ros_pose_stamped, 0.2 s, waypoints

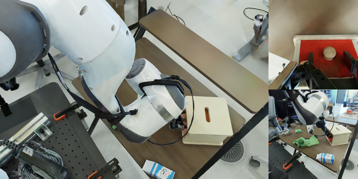R 655 -115 66, 42 -31 -85, 58 81 -1, 58. Camera 324 -296 791, 29 45 -84, 84 -54 0
pose: {position: {x: 0.6550, y: -0.1154, z: 0.0661}, orientation: {x: 0.295, y: 0.916, z: -0.088, w: 0.258}}
gripper: {position: 0.0578}

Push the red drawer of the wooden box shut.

pose: {position: {x: 0.6589, y: -0.1157, z: 0.0651}, orientation: {x: 0.296, y: 0.917, z: -0.080, w: 0.254}}
gripper: {position: 0.0585}
